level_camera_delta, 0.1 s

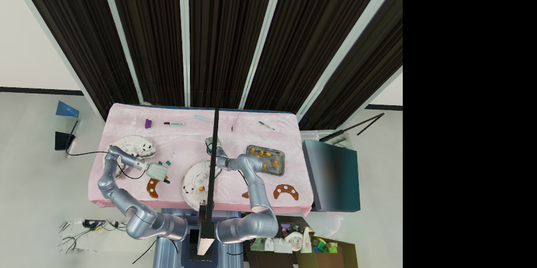R 83 1315 660, -35 93 -13, -33 1 95, 17, tips -19 97 114, -36 116 137, -40 79 98, -51 82 79, -68 78 74. L -205 1261 444, 0 100 -1, 94 0 -35, 98, tips -8 64 138, 3 153 140, 15 78 86, 28 81 72, 46 79 68. Camera 1382, 2 86 51, 100 -3 0

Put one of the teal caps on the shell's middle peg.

R490496467500486500491 L500500500500500500505t500501500i500499500
